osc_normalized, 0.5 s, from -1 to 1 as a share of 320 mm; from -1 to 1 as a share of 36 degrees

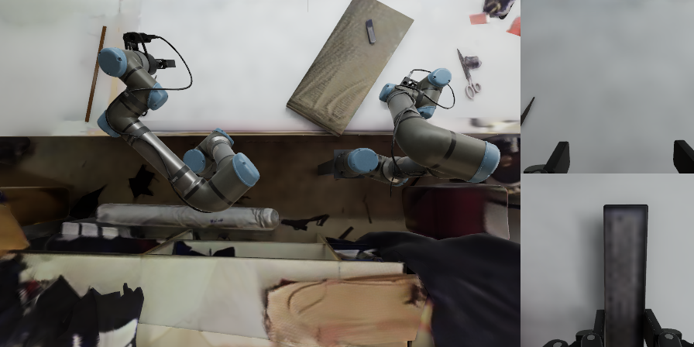R 313 -659 42, 1 0 -100, 82 -57 1, 34. L 379 457 424, 47 -1 -88, -1 -100 0, 87. Camera -101 -12 1283, 4 8 -100, 0 -100 -8

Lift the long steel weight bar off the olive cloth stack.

[-0.001, 0.001, -0.007, 0.000, 0.000, 0.000, 0.99, 0.000, 0.000, 0.000, 0.000, 0.000, 0.000, -0.99]
